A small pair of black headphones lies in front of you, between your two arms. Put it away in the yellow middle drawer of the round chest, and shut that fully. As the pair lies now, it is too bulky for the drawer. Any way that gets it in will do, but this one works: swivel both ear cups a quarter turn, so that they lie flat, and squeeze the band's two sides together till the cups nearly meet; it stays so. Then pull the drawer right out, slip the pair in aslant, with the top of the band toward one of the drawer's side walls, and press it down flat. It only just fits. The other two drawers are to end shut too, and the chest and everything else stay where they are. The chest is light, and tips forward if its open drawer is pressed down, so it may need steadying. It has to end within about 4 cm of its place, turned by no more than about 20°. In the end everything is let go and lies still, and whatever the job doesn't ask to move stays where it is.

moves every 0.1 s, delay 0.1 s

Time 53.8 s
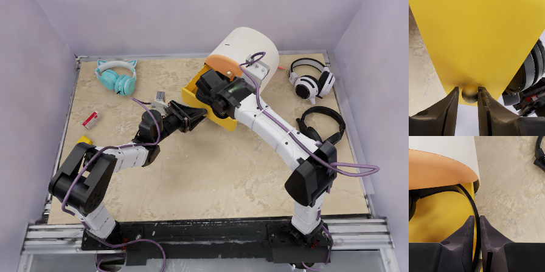C566 R534673359556553564575501434007 L495687355570515570508401513022

R485537517501498497493 L501493499503501499490
R485537517501498498493 L501493499503501499490
R485537517 L501494499504501499490
R487530515 L501494499504501499490
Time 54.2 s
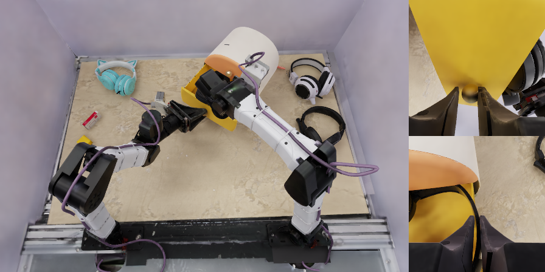C566 R534673359556552564575501434007 L495687355570515570507401513022

R488522514 L501493500503501499490
R489514513500499499493 L501494500503501499490
R489506512 L501494500503501499490
R490502511499499501493 L501494500504501499490
R492499510499500504493 L501493500504501500490
R492501511497499508493 L501493500504501500490
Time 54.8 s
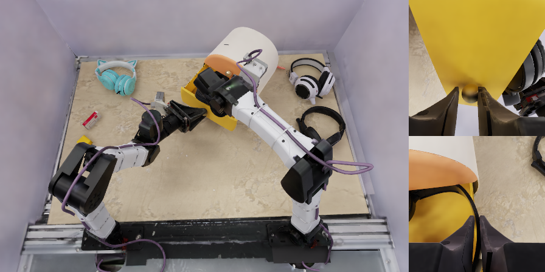C566 R534672359558553563575497434007 L494687355570515570507401514022

R492503513495499511493 L501494500504501500490
R491506515494499514494 L501494500504500500490
R491510518494499516493 L501494500504500500490
R492515520496499516493 L501494501504500500490
